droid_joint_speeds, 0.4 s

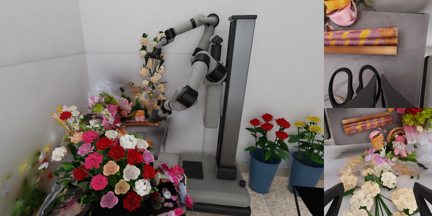R joints -24 162 38 -141 90 14 -49, 395 -148 428, 29 0 -96, 96 0 29, 89. L joints -38 53 -77 -121 21 22 -4, 348 -15 84, 33 -66 -68, -94 -25 -22, 6. Camera 131 1233 631, 13 -93 -34, -99 -14 0

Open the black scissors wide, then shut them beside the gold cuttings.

[0.00, 0.00, 0.00, 0.00, 0.00, 0.00, 0.00, 0.01, -0.09, 0.07, -0.08, -0.16, -0.16, 0.04, 0.16, 1.00]
